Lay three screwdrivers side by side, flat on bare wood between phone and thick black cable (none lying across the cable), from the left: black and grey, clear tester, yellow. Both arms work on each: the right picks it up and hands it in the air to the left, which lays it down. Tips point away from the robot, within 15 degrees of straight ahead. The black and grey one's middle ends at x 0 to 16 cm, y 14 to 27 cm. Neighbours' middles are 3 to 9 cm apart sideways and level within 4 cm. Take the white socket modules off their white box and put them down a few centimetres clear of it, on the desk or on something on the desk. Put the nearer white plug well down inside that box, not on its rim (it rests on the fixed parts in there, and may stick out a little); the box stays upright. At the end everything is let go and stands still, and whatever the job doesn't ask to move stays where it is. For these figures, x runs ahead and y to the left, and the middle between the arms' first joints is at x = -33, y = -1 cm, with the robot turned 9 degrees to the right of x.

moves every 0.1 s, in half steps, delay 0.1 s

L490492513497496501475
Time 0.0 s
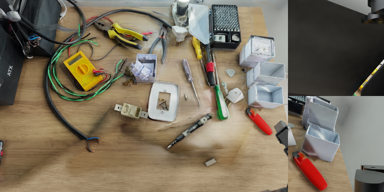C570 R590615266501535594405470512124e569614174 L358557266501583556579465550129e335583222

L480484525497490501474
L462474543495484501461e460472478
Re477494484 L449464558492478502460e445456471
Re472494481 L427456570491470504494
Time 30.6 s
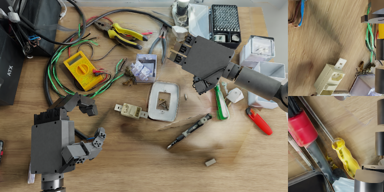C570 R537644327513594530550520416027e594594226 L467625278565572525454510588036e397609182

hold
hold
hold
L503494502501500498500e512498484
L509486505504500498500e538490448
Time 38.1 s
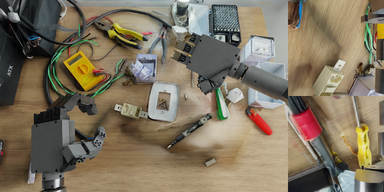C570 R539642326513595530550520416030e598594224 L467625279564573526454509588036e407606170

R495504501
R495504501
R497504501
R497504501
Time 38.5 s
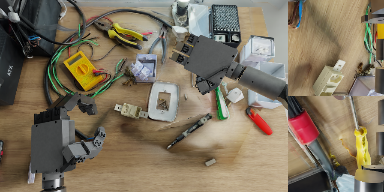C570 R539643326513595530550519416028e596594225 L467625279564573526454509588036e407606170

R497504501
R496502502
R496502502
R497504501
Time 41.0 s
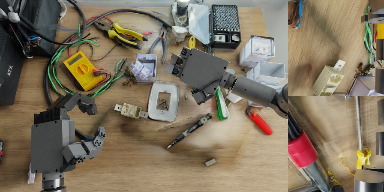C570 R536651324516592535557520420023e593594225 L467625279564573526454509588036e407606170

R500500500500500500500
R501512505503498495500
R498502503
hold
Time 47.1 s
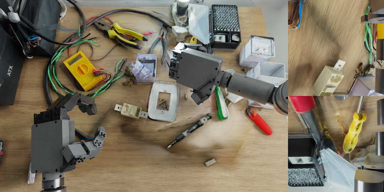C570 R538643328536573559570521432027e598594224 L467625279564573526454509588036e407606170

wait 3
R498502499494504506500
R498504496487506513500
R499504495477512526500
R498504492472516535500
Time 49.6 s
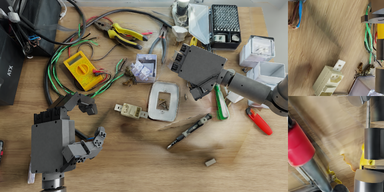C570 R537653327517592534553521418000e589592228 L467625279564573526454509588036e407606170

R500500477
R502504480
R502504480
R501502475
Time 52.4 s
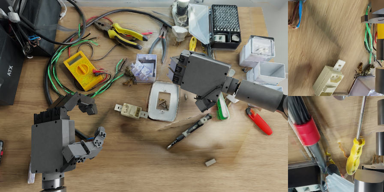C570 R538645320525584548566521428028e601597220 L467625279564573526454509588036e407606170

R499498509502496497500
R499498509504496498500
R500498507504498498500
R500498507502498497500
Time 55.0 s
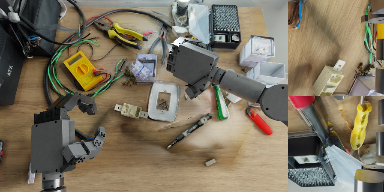C570 R537644333545571554560521423028e596595225 L467625279564573526454509588036e407606170

R500510531505510496500
R502512527
R500508512
R497504501
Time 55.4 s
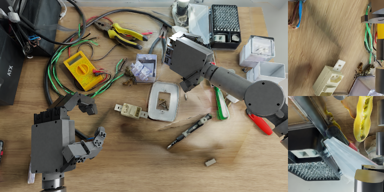C570 R538646339551567554556522420028e590593228 L467625279564573526454509588036e407606170

hold
hold
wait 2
R503508507
R504516512
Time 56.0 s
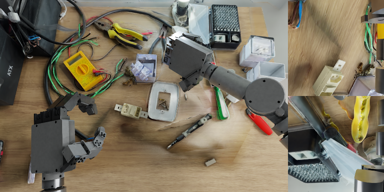C570 R538646339550568554556522420028e589593228 L467625279564573526454509588036e407606170

R499514509
R497512505
R500510504499500502492
R501506505499500502492
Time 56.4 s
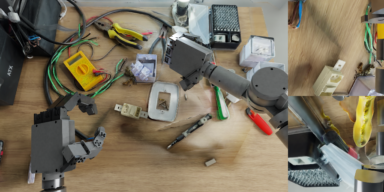C570 R539649341550568554556522420024e584591229 L467625279564573526454509588036e407606170

R502504504499500502494
R501502503499500502491
hold
hold
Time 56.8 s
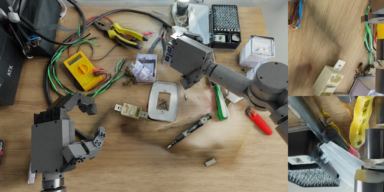C570 R539650342550568554556522420013e582590231 L467625279564573526454509588036e407606170

hold
hold
R501494491
R500490484
R502488480502498497500
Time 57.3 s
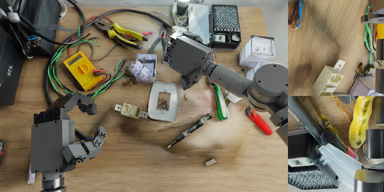C570 R538649340549570553555522420013e584591230 L467625279564573526454509588036e407606170

R504484479502496497500
R506484478501494498500
R506490487
R505490489501496498500
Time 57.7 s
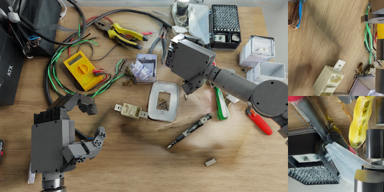C570 R539646336548569554557522421013e593594226 L467625279564573526454509588036e407606170

R503484483501494498500
R504482481501494498500
R507482481501494498500
R507482481501492498500
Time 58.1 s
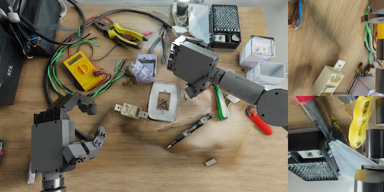C570 R539642332546569556561522423013e599594225 L467625279564573526454509588036e407606170

R506484483501492498500
R503492490
hold
hold
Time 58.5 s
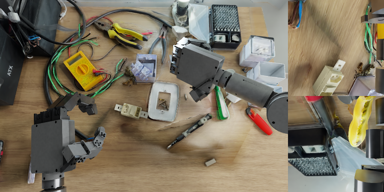C570 R540640330544569558564522426013e603594223 L467625279564573526454509588036e406606170

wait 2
R495496490497502510500 L496498500505504508500
R488494481491504518500 L492496502510506515500
R480490467484506530500 L487492502516510528500
R474486454479508539500 L485490498522512537500
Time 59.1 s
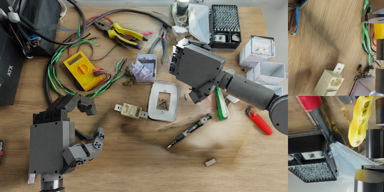C570 R538639326538575554560524424013e604596220 L466625279558577527456502590036e404607170

R466482440472512551500 L488490497524512538500
R461480430468514560500 L490488501522512537500
R456480429465516561500 L495492504517510526500
R453478432463518562500 L500496504510506518500
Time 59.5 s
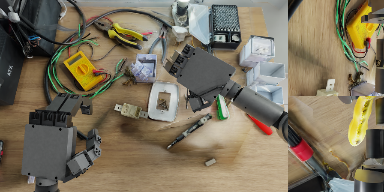C570 R531635313507594532541527413013e605602211 L464623279539585536467476591036e395609173

R451478438464518560500 L501496503506504509500
R448480443462518559500
R447482449460520558500
R445480455459520557500
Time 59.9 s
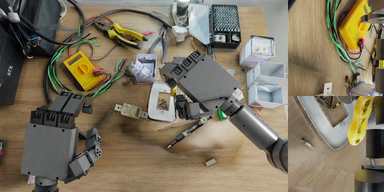C570 R519630300465593506518513402013e602607200 L464622279535585538471471591036e393610175

R442482465457520556500
R444482473456520553500
R442484479455520552500
R442484484452520553500
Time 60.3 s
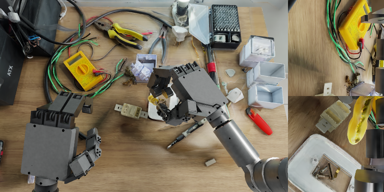C570 R507626292429569487503484401013e597610195 L464622279535585538471471591036e393610175

R446488486448520551500
R447492487448520548500
R450498486448520548500
R453502485446518547500
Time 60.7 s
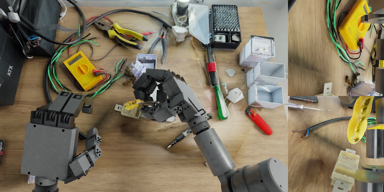C570 R495623289406529480501448415013e587612193 L464622279535585538471471591036e393610175

R455506485445516544500
R455506485445516544500
R464506485455514536500
R472506488462512528500
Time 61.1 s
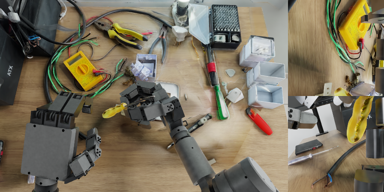C570 R485625286401490489515420441013e576613191 L464622279535585538471471591036e393610175

R478498489473508521500
R479486488485504514500
R484478488491502506500
R487472487
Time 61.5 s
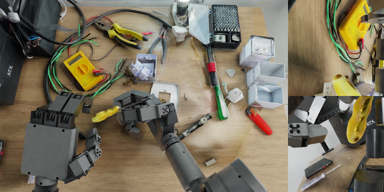C570 R481624283403475497523413456013e570613189 L464622279535585538471471591036e393610175

R494484491
hold
hold
hold
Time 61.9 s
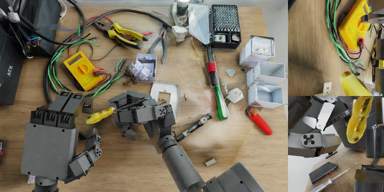C570 R479620282403474497524413456013e568612188 L464622279535585538471471591036e393610175

hold
R506496501501500494500
R511494502503498488500
R505484496503498490500
R496476491
R492476490
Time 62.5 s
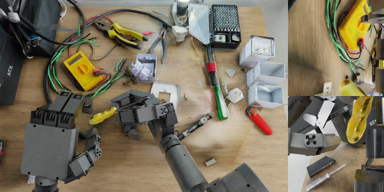C570 R480618281402481496519413455013e569612189 L464622279535585538471471591036e393610175

R492478490
R496488495
hold
hold
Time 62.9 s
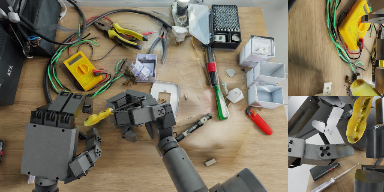C570 R479615280402481496519413455013e567612189 L464622279535585538471471591036e393610175

hold
L496498502500498500491
L493498503500500500491
L498500503500500500496
L501504505500500500492
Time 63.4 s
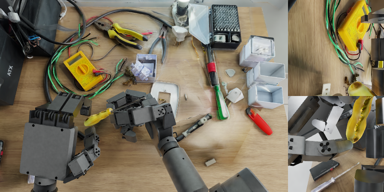C570 R479615280402481496519413455013e567612189 L463622279535585539471470591024e393610175

L501504505500500500495
L502502504500500500495
hold
L500500500500500500505
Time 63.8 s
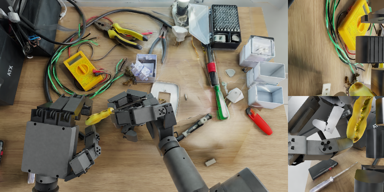C570 R479615280402481496518413455013e567612189 L464623280535585538472471591014e393610175

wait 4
R504502498499500497514
R509502496498500499514
R512502496500500500516
R512502496500500500513
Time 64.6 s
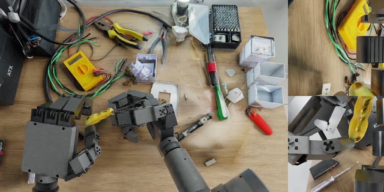C570 R480615279402481496518413455024e568612188 L464623280535585539472471591014e393610176

R524504498500500500505
R538504499
R553508502505498496500 L495502497496500491500
R563510501509496494500 L488502493495500481500
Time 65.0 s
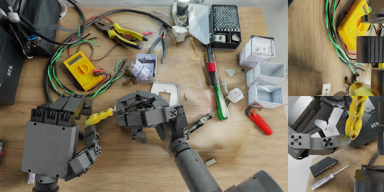C570 R487615279402482496518413455032e574613188 L464623280536585538471471591014e392610175

R549514500518492485500 L478506487491502464500
R530514497528486477500 L468508483487504452500
R531518495539480467500 L460510481480502441500
R535524496548474459500 L457514479473502432500
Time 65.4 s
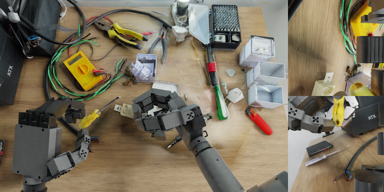C570 R496619278401497485511420442032e588613188 L459623277562572530467489594014e387610173

R538526495552470457500 L459518482465500434500
R539524493553468455500 L463518487458498437500
R542526493552468452500 L470518491454494444500
R544524494551468454500 L478518494449492453500
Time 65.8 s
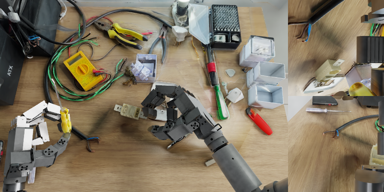C570 R504623277412538470505446416032e605609193 L450627275590540516470532590014e381610166

R543524495551468454500 L488516493447488475500
R541526494551466454500 L494516491446486493500
R542526493551466454500 L494516482444486511500
R542526493551466454500 L488518477446488531500
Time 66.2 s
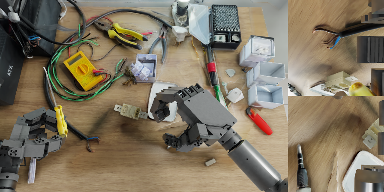C570 R513629275440576474516479403032e617603197 L446632272593537510466567566014e389609162

R543524495550466453500 L485518463451490545500
R543524495550466453500 L477524449454492556500
R537520497543470460500 L476532436461490561500
R531518495536474468500 L476540427466488564500
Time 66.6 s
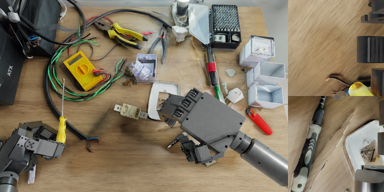C570 R522634275476597497538507408032e624598197 L442638262571570496436567537014e409605169

R524522498525482478500e491514476 L478532424469486551500
R519528500515488486500 L481522423472482539500
R512532503507494492500 L485512432475482527500
R510534503 L490504443479484515500
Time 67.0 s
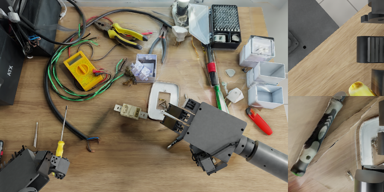C570 R527639275490599512551515415032e622600193 L437644246543589483412545515014e423598171

R505518503 L488510458487488511500e505498515
L485514467490490508500e489510514
L485516482495496504500
L486516492
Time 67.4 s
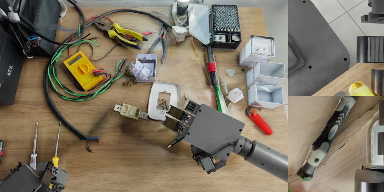C570 R529643275491599512551515415032e619603191 L434647237538590477408539503014e425597172

L491510495
hold
hold
hold
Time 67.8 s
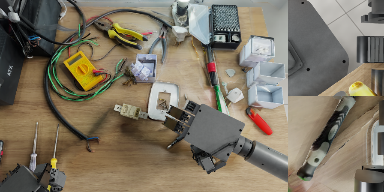C570 R529643275491599512551515415032e618603190 L433648236537590478408539503014e423598172

R508504507503502502500 L502496501500500500517
R515508514507502504500 L502492501500500500517
R518510516506504506505 L500492500500500500512
R517512515506504506505 L503492499500500500509
R508518510 L503494499e492506514
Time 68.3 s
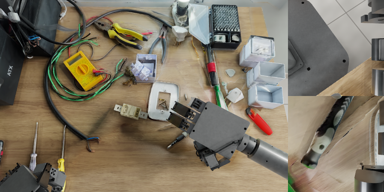C570 R532644278489598517549521415034e613606187 L433647236537590478408539503029e424598172

R502520501 Le488510516
R500516500 L498486503499502497500
R498512499 L501472503500506493500
R498510499 L505476519506510494500
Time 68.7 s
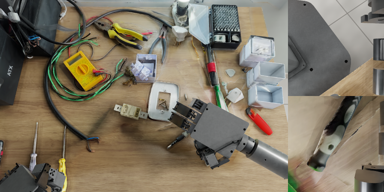C570 R533648279488598518548522415035e609608185 L434644236539589476409541504030e422599174

R500510500 L506484536510514495500
R497512501500500500492 L511494563519520495500
R495514501500500500492 L514502585527524498500
R495514501500500500488 L526488595534524483500
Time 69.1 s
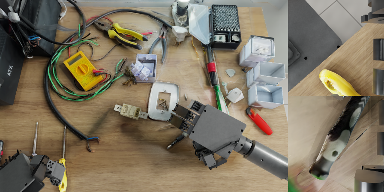C570 R532651279488598518549521415027e607609185 L435642246540590481412543520030e418601175

R495514501499500502488 L537474602538524469500
R496510502500500500496 L547464585538514453500
R498508503500500500495 L557454565535506439500
R499506502500500500505 L560464548529500436500
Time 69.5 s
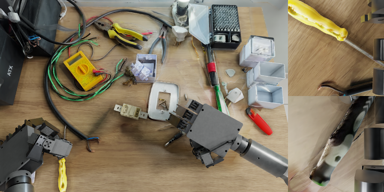C570 R531652280486597518548523415008e604609186 L445635267564577500431557544030e408606178

R500502500500500500507 L562478540528494435500
R501490498500500500505 L559490531529492445506
R501478498501500498505 L554496523531490456506
R500464493501500498505 L549494516531484484500
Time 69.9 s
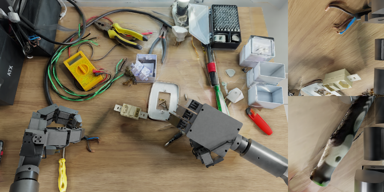C570 R531651279487597518548522415009e605609186 L458629276591537519459571557034e403608176

R499454486500500500505 L544490513528478508500
R499464486500500500505 L532484510518484513500
R500476488501500498506 L519488507506490518500
R500488496501500498506 L510492506504494509500
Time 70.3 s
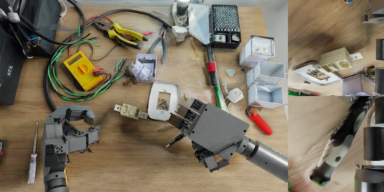C570 R530643277487597518548522415008e611607185 L466629278587535536450560563035e412605176

R501498498500500500505 L503496502
R500500500500500500505
R500500500500500500506
R500500500500500500506
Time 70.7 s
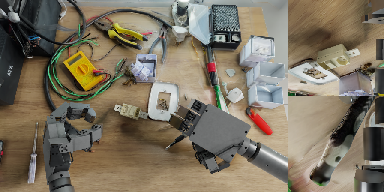C570 R530642276487598518548522415009e613607185 L467627278585536538448558563035e415603177

R492496502492502505505
R484492504485504510505
R471484508472506518505
R461478511461508526505
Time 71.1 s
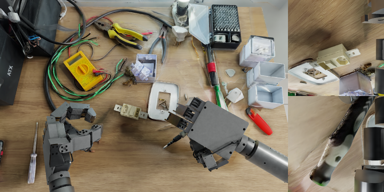C570 R527641277481598508545516412009e613606187 L467627278585536538448558563035e415603177

R451472515455514531505
R443468517448518539505
R442468519447522541505
R442468519447526541505
